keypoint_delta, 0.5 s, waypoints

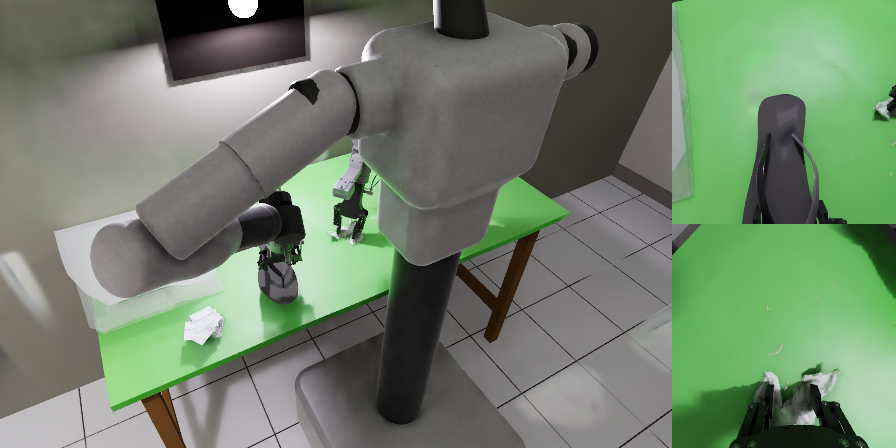R 34 816 919, -17 91 -37, -92 -1 39, 37. L -125 762 747, -11 90 43, 97 0 25, 58. Camera 837, 0 65 76, 100 -1 0

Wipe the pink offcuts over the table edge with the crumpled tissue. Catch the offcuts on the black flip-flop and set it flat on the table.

R499504469498500501506501497 L524502446472499489548499516
